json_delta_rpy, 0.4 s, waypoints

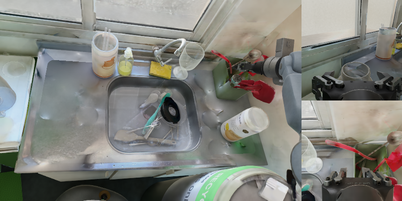R 747 -339 201, 51 15 -85, 29 -96 1, 37. L 355 541 158, 87 -35 -34, -37 -93 0, 101. Camera 128 53 834, 46 -10 -88, 26 -94 24

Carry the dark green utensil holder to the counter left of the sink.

{"right": {"position": {"x": 6.0, "y": 0.4, "z": -7.1}, "rotation": {"roll": 0.0, "pitch": -0.1, "yaw": 0.1}, "grip": 0.35}, "left": {"position": {"x": -0.8, "y": 0.6, "z": 10.7}, "rotation": {"roll": 0.0, "pitch": 0.7, "yaw": 0.0}, "grip": 1.00}}
